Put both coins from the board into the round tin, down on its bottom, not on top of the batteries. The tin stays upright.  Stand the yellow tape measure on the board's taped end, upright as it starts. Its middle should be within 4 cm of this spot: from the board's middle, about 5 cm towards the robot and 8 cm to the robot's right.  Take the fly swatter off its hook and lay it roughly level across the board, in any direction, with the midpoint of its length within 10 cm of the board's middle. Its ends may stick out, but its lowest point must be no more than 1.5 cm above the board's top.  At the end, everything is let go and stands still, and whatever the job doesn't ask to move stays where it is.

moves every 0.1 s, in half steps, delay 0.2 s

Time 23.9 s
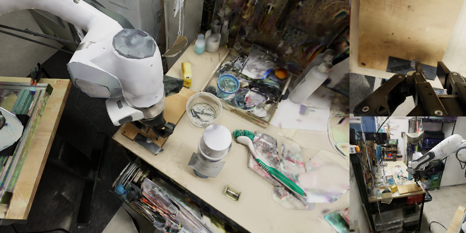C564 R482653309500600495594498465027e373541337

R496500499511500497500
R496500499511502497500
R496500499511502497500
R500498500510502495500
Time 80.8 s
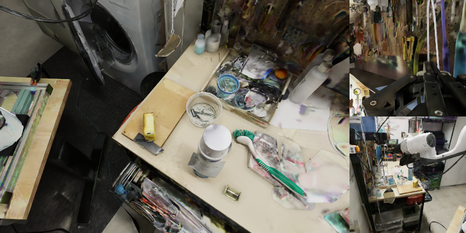C564 R492556391595532504498494600003e332530340

R447534460517502508496
R464540460522502509496
R478542462526504510496
R486546458530504511496
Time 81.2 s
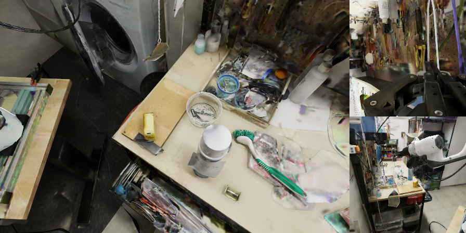C564 R485563380593537503503486599003e324530339

R489530474525502509496
R493532472526502507496
R496534472526502507496
R498542463530504508496
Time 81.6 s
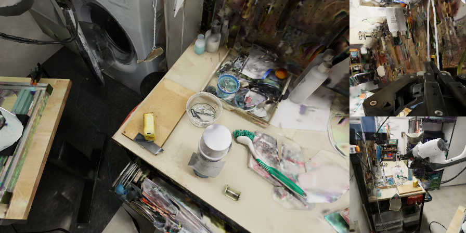C564 R485572371591542503509475596003e323530338

R501532474523502507496
R506534473526502507496
R508538470527502508496
R509544465530504511496
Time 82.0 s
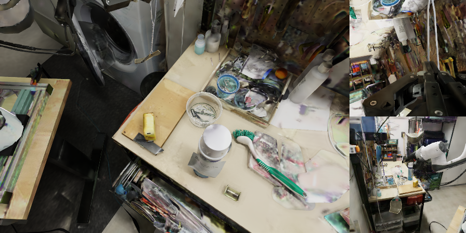C564 R485579362589546503515465592003e324529336

R509534478523500507496
R510536480523500507496
R512538478525500509496
R512546468527502508496
